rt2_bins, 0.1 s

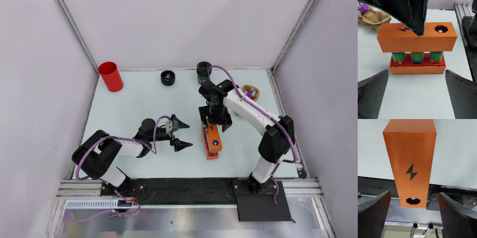R 224 -119 173, 2 1 -100, 13 -99 -1, 74. L 210 -1 153, 12 -99 -4, -99 -12 -1, 87. Camera -183 30 969, 51 1 -86, 0 -100 -2

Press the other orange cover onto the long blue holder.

0 135 123 132 133 117 127 40 128 128 128 128 128 128 0
